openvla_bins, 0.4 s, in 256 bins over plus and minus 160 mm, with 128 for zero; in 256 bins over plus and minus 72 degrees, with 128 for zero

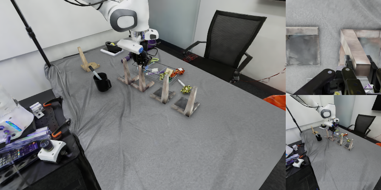R -8 -152 821, 3 73 68, -74 -44 51, 24. Camera 611, -6 -73 -68

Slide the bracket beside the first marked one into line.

128 128 128 128 128 128 0
